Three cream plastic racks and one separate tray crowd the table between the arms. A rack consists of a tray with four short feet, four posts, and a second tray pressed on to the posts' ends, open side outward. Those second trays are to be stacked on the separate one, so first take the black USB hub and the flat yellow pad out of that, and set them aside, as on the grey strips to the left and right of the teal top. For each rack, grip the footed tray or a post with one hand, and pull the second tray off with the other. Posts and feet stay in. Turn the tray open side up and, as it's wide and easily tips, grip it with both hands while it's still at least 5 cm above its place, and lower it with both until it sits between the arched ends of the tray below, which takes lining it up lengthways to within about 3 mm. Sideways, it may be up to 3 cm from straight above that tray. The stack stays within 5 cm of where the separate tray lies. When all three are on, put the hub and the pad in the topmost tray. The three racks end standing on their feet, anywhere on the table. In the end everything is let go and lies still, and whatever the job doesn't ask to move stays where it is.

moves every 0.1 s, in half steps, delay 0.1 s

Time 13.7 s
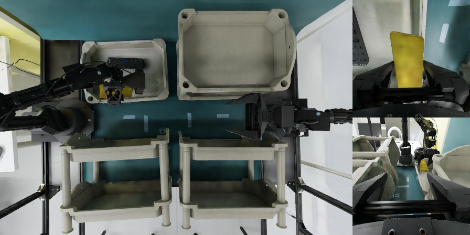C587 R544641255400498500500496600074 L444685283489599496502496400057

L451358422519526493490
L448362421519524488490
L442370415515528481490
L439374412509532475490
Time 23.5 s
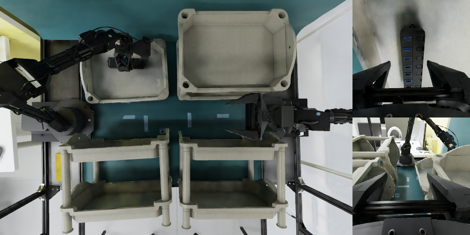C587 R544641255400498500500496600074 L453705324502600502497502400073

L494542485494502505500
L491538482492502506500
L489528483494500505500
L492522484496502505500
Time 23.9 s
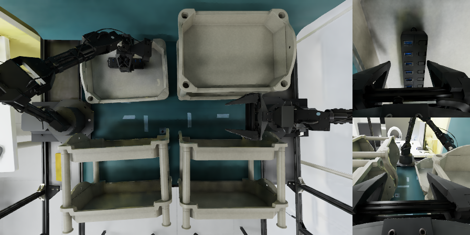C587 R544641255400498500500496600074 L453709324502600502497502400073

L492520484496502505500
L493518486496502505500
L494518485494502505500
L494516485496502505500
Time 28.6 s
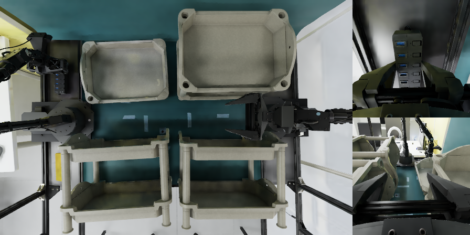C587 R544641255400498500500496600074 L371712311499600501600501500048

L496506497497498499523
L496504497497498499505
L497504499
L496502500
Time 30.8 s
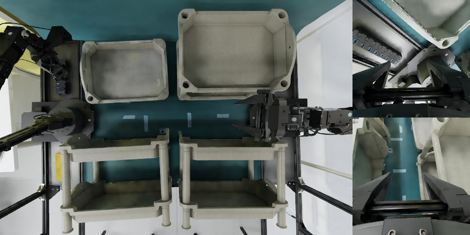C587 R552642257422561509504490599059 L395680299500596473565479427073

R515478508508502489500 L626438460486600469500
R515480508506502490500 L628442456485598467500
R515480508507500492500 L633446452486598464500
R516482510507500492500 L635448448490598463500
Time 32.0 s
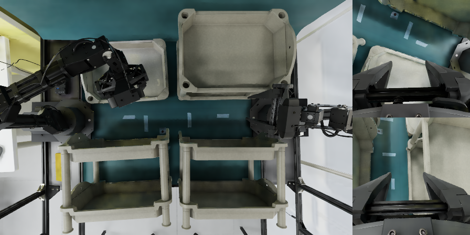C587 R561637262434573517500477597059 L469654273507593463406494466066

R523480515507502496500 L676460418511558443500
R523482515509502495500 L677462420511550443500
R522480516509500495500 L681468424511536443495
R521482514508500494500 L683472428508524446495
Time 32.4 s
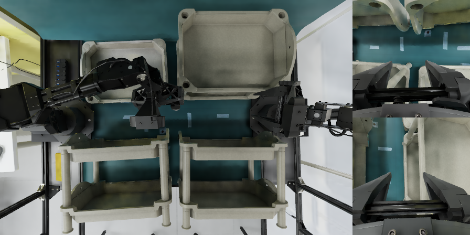C587 R565635264437575521499473596059 L501650261525590465404527501065

R521482514508500494500 L688482437500504448495
R520482517508502494500 L689492443494490449500
R517484520508504494500 L675512455478462462500
R515486519508504494500 L658526461463444476500
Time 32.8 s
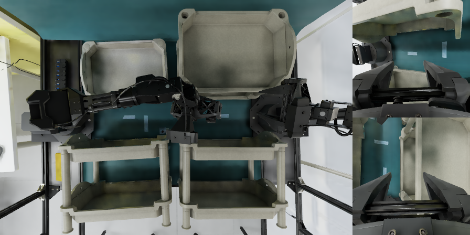C587 R568634266441577524497469595059 L534653252549580466415553501060

R509488518506504495500 L616536467449430493500
R504492516506502495500 L583536473442426505500
R498494514506504495500 L552530480438422512500
R497496513504504495500 L535528484438422516500
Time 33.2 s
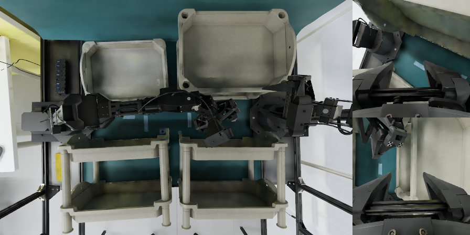C587 R570633268444579527496465594059 L554665249563571470427543448060

R495498512504504495500 L520528492441422517500
R493500513504504495500 L513536495444422518500
R488502515503506494500 L497540504456422516500
R481504516503506494500 L485542510468422517500
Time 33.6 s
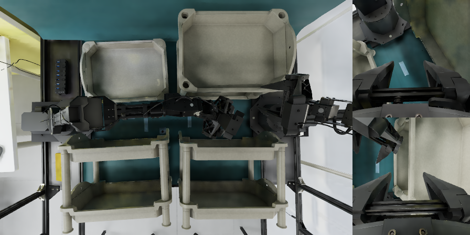C587 R569634270448580529496463593059 L558676251567571479463507407060

R466514522505508493500 L458538537508442516500
R453522527507510492500 L439526565542462516500
R445534528509510491500 L433512605566478520500
R443540529508512489500 L436500632575486520500
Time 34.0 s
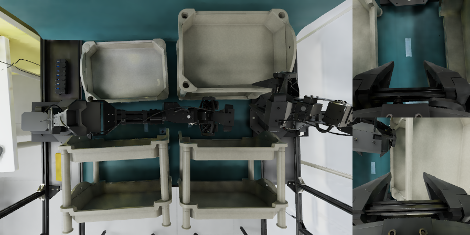C587 R563637273453582534497460592059 L550693260557582507498510401060

R461536525506510490500 L457484603558494513500
R478530518504508491500 L478470570539498502500
R493518513502504495500 L490462537519498497500
R500508509 L498458517508498494500
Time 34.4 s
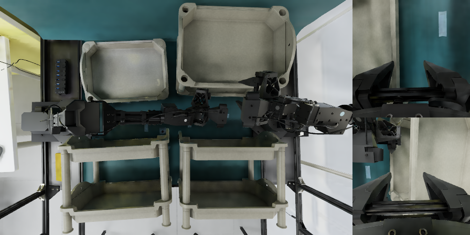C587 R556643276459583538498458591059 L542698276548581535499540409060

R503502505 L502460504503500494500
R505502504 L503458501503500492500
R505502504 L503458501501500493500
R505502504 L503458501501500493500
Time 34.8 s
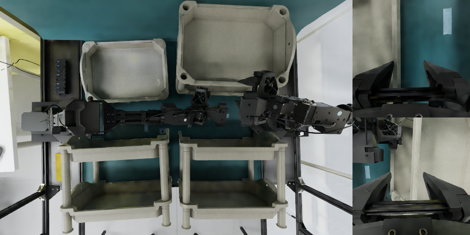C587 R556644276460583538498458591059 L542698277547580537499542409060

R504502503 L504462500501500493500
L502472499
L502484499
L502494499
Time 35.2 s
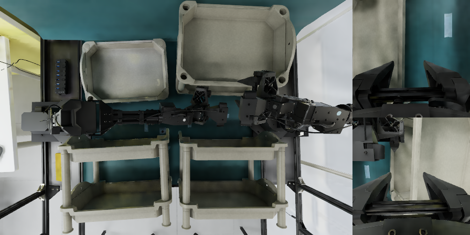C587 R556644276460584538498458591059 L542693277549579537500543410060

hold
hold
R498504510499502503500 L497504508
R496508518499504503500 L496508518499504498500
R491518530498504505500 L492518538499506498500
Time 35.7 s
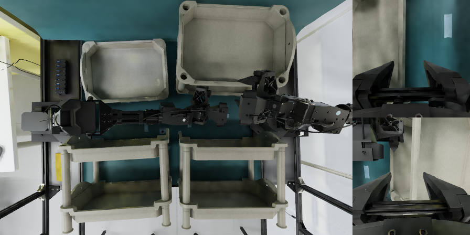C587 R556644277460583539499458591059 L542693277550578537500543410060

R488526538497504506500 L489526553499506498500
R489534535498504505500 L490536550
R492540529 L493540539
R493542517498498501495 L498546526501502502493
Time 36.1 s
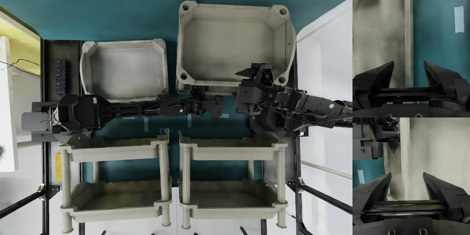C587 R555649284459582540504458591059 L541697285552578535498542409060

R494540514498498501495 L498552519502502504493
R497528511498500501488 L496552513500502504488
R497518504500498500490 L493546508498500505491
R497508499500498500494 L493538508498498505495
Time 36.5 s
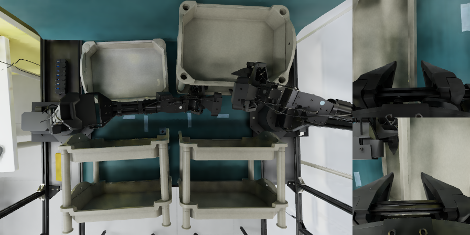C587 R555655287459582539504459591048 L541699287554576535497543410047

R496502497 L494534505499498507500
R496500497 L493534504499500507500
R496500497 L495530503
L497526504
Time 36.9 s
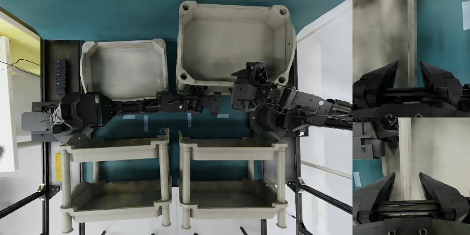C587 R555655287459582539504459591044 L541701287553577535497543410045

L497520504
L499512503
L501504502
hold
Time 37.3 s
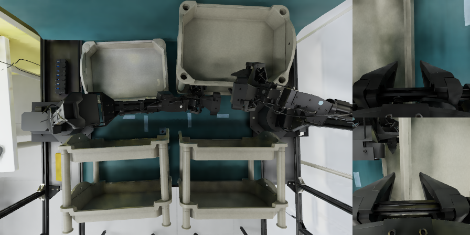C587 R555656287459582539504459591044 L540704288552578535496542410045

hold
L503496501
L503496501
hold
hold
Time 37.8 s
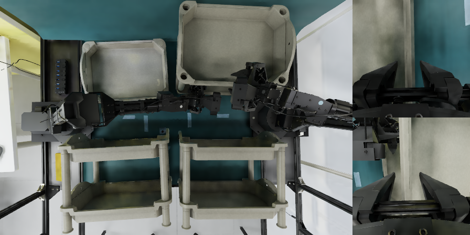C587 R555656287459582539504459591044 L540704288552578535496543410045

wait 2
R500500500500500500460 L500500500502500499460
R498498501500500500460 L500500500502500499460
R498498501500500500471 L499500498500500500471
R500500500500500500490 L498500501500498500487
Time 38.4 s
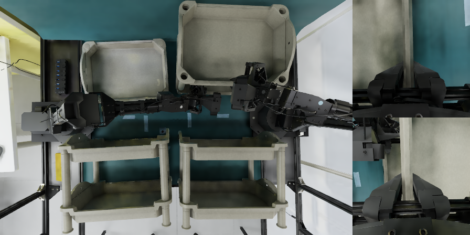C587 R554656287459582539504459591010 L541704288552578535496543410014

R501500502500500500492 L498496501499500498487
R499498503500500500492 L498498501499500498487
R501500502500500500492
hold
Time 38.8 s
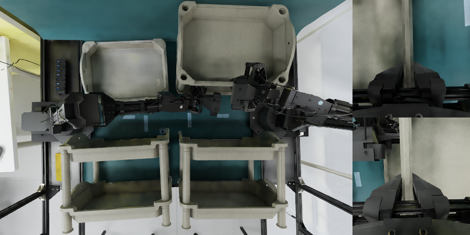C587 R554656286459582539504459591009 L541704288552578535496543410014

hold
hold
hold
hold
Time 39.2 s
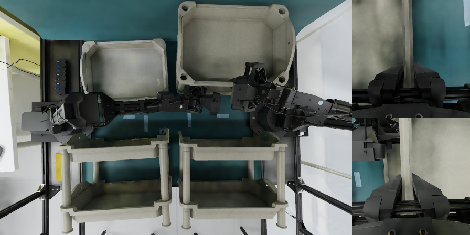C587 R554656286459582539503459591009 L541704288553578535496543410014

hold
hold
R502498495 L503500492500496500490
R505498488500498500492 L505500479
R510500481500494500492 L511498465500494500490
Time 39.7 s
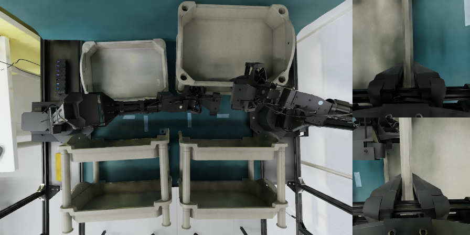C587 R554656286459582539503459591009 L540704288552578535497543410014

R514500475500494500492 L515502451
R515500481 L518504452500496500490
R513502491500498500492 L518510457
R509498504 L513514469
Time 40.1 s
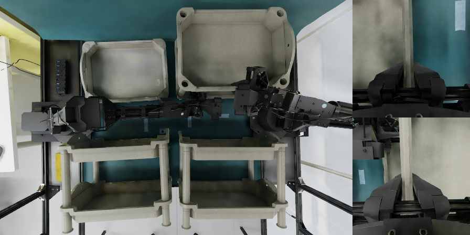C587 R555655282457583536499459591009 L541704282550578537501542409014

R507494514 L512516476
R506484515505502504492 L510518479
R505478513505504506492 L509518475498504501490
R503472510509504509492 L509520475
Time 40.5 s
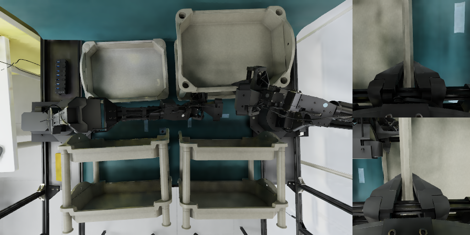C587 R556655283457583535497460591009 L542704282550578538502543410014

R503464510510504511492 L509518475496504502490
R503462510512502510492 L506520477
R501462511513502511492 L504524478
R499464512511502508492 L502524478
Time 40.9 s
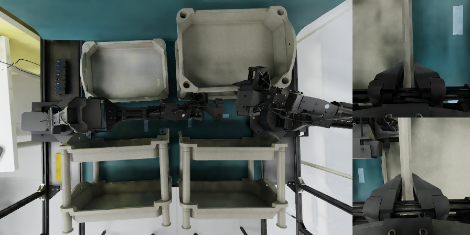C587 R557655282457582537499458591009 L542703282551577537502542409014

R500462513513500507492 L502526481
R498460514511500503492 L500520482
R498458514512502501492 L497520481
R497458515512500501492 L496518484
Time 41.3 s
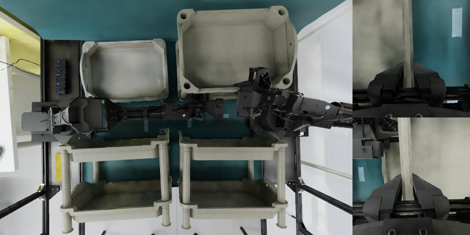C587 R557654282458583537499458591009 L543704281552577537503541409014

R498468517511500499491 L499510485
R496476513508500503492 L499506489
R499492503 L497502499
R498496501 L497500506506502503490
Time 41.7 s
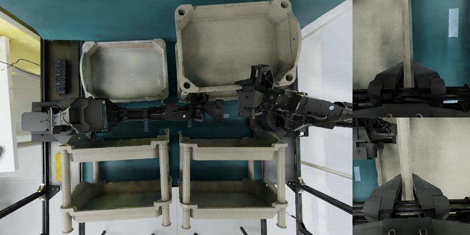C587 R557650283458581540498455589009 L543704280551578535503540408014

R498498501502502504492 L496498509506502503490
L497498506505502502490
L497498508
L497498508
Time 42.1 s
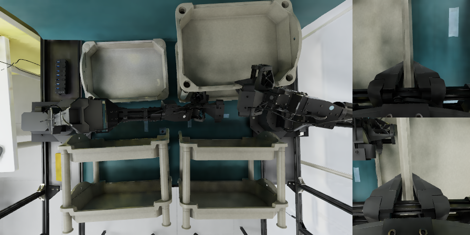C587 R557650284458581541499454589009 L543704280551578536503540408014

L497500506504502503490
L497500506504502503490
L498500505
L499498507
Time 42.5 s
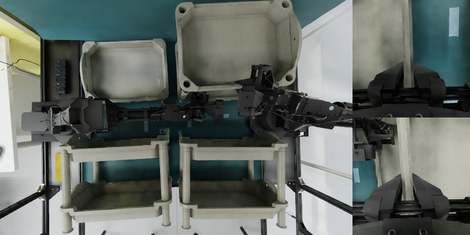C587 R556650284457580542499454589009 L543704280551578536503541409014

L498498505
L498498505
L500500504
L500500504
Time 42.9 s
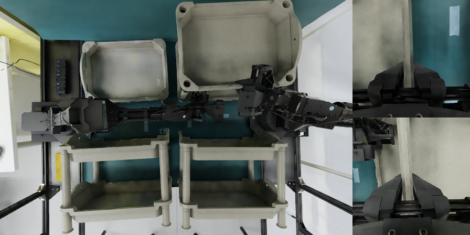C587 R557650284457580542500454589009 L543704280551578536502541409014

hold
hold
hold
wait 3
L500500500500500500537
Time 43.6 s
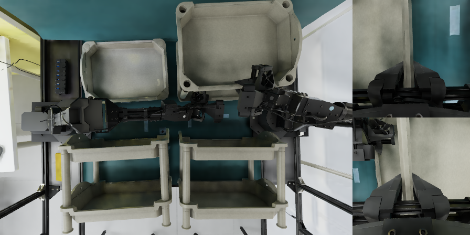C587 R557650284457580542500454589009 L543704280551578537501542409014

L500498500500500500537
L502498499499498498528
L502492499498498496508
L502492499
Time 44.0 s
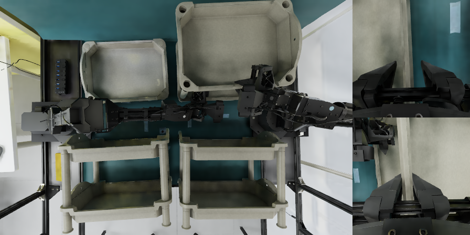C587 R556650284457580542500454589009 L542705280550579537500543410049

L503494501
L502492499
R502494499 L503486496
R501486497 L502480495
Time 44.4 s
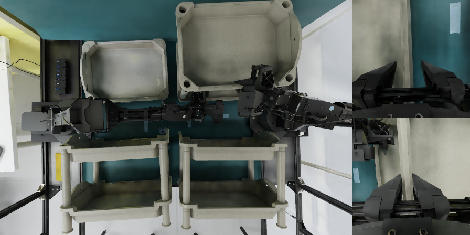C587 R556650284457580542500454589009 L542705280550578537500542409049

R503466496 L500458482
R503446494501500497492 L499434471500500500500
R497426486499498503492 L516404460500506496500
R491416478496496509492 L536380457496512488500
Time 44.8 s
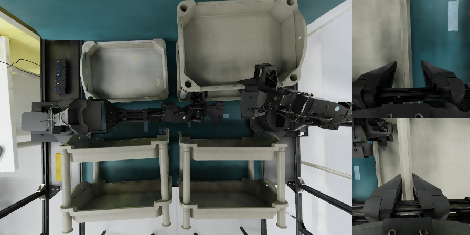C587 R558645283458581542499454589009 L541702278547580537500542409049

R485418479495498516492 L549374464495514482500
R482424482494498519492 L550376474498512479500
R486450489494500514492 L536408486498508483500
R493472495497500508492 L520440490499504489500
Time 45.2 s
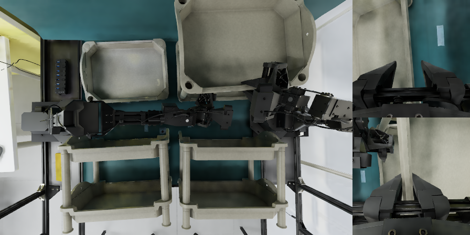C587 R555633279452579539500456590009 L547688273554578532496541409049

R496486500 L511458494501502493500
R496488502 L509464495501502493500
R498488501 L509466495501502493500
R498488501 L509464495501502493500
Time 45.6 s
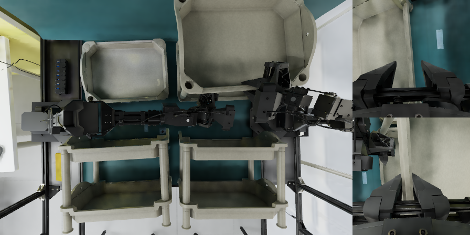C587 R555632279451578538501457590009 L548686273555577531496540409049

R498492501 L506470495501502493500
R498496501 L505480497
L504492498
hold
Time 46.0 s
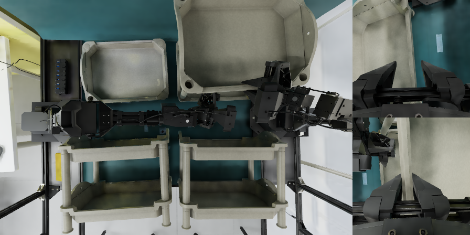C587 R555631279450578538501457590009 L549682272558575531496541409049

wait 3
R501492497497502504492 L502486499503502501500
R501484497495504507492 L504472498504502500500
R500460491488508515492 L493430499511502499500
R501440488482512523492 L481394498518502500500
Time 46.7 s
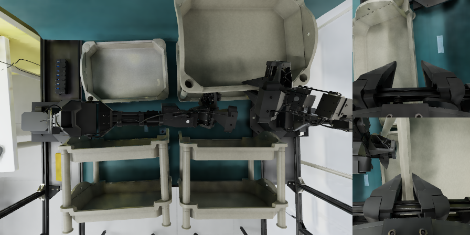C587 R554629278448577537503459591009 L550678272558575532495543410049

R499428485479514524492 L446368501513494503500
R498426483478512523492 L416366503505486504500
R492440484481508516492 L388382497500482509500
R486452487483506511492 L371408486497482513500
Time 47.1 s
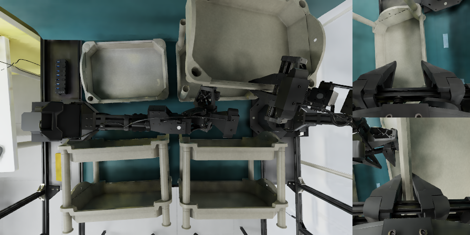C587 R554617275440574532515471595009 L540655272557573539499548412049

R477472490487504500492 L360434478495482516500
R473486491490504494492 L354446474495484516500
R466502495494502485492 L348456480493482517500
R460512496496498479492 L347464482490482516500
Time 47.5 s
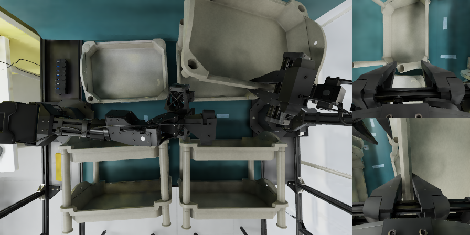C587 R550612274441576529519478596009 L516638268549576542505545411049

R451524496500494473492 L346470490486478516500
R446532496502492470492 L348478493482478514500
R436540495508486464492 L347482500479474511500
R427546493512480462492 L347484500478474509500
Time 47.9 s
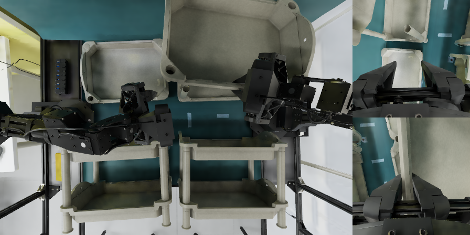C587 R540616274454585527513476596009 L488626266542582540515537408049

R413552489515472463492 L353488508477472507505
R403556487517468464492 L362492515478470505505
R393554485518466470492 L380500524479468504500
R390552483518464477492 L394508530481466503500
